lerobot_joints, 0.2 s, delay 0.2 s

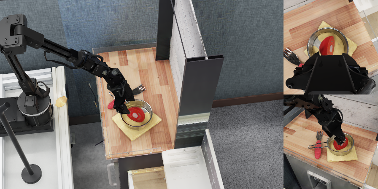R joints 0 -6 48 -23 26 40, 270 -27 83, 36 -15 -92, -38 -93 0, 40. Camera 228 -722 1176, 7 55 -83, 99 -12 0
{"j1.pos": -0.4, "j2.pos": -5.5, "j3.pos": 47.8, "j4.pos": -22.7, "j5.pos": 25.6, "j6.pos": 40.4, "grip.pos": 79}

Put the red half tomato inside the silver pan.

{"j1.pos": -0.1, "j2.pos": -11.4, "j3.pos": 44.3, "j4.pos": -16.9, "j5.pos": 32.7, "j6.pos": 33.6, "grip.pos": 80}
